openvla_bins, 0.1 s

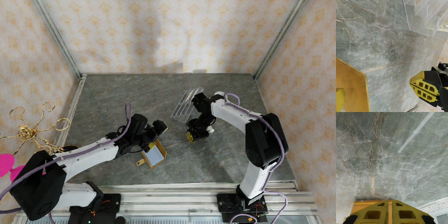R 104 132 839, -39 69 61, 51 71 -49, 0. L -35 109 808, 61 3 79, 54 -75 -39, 91. Camera 829, 2 -56 -83

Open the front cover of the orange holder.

128 128 128 128 128 128 0 133 127 132 128 128 128 254
